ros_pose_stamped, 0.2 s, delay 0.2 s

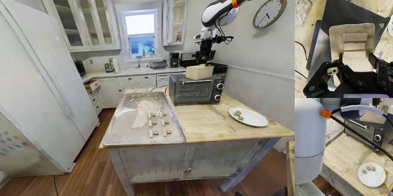R 608 -300 299, -2 1 -100, -95 32 2, 66. Camera 298 483 428, 71 -53 -47, -63 -78 -7
pose: {position: {x: 0.6084, y: -0.2998, z: 0.2987}, orientation: {x: 0.582, y: -0.813, z: -0.011, w: 0.006}}
gripper: {position: 0.0661}

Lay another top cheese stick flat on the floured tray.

pose: {position: {x: 0.6099, y: -0.3039, z: 0.2980}, orientation: {x: 0.575, y: -0.818, z: -0.003, w: 0.004}}
gripper: {position: 0.0664}
